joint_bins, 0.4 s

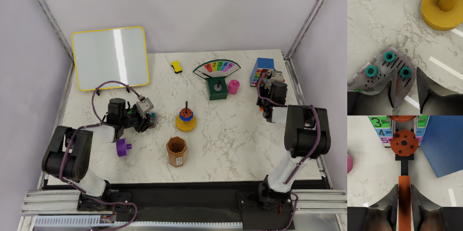R joints -9 105 47 26 0 0, 454 -366 43, 85 -11 -52, -14 -99 -1, 18. L joints -12 91 33 21 36 27, 333 142 52, 50 -72 -49, -83 -56 -2, 29. Camera -165 11 963, 50 3 -87, 0 -100 -3

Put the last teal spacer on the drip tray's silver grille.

128 129 129 129 128 128 1 137 78 119 75 138 136 87
